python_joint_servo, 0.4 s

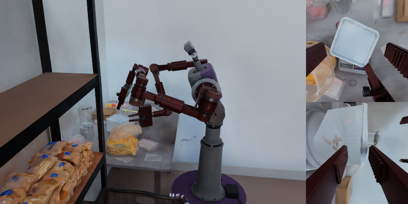R joints 14 92 110 101 -24 -97 -116, 590 -30 115, 90 43 -5, 5 2 100, 30. L joints -40 93 7 -76 -87 83 -78, 652 7 228, 37 0 -93, -2 -100 -1, 88. Base. Camera 183 1732 900, 13 -93 -34, -99 -14 0
right.servo_j([0.244, 1.600, 1.922, 1.757, -0.421, -1.689, -2.032])
right.gripper.move(0.030)
left.servo_j([-0.700, 1.615, 0.115, -1.335, -1.521, 1.445, -1.368])
left.gripper.move(0.088)
base.move(0.000, 0.000, 0.000)

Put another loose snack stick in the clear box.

right.servo_j([0.244, 1.596, 1.904, 1.822, -0.431, -1.757, -2.041])
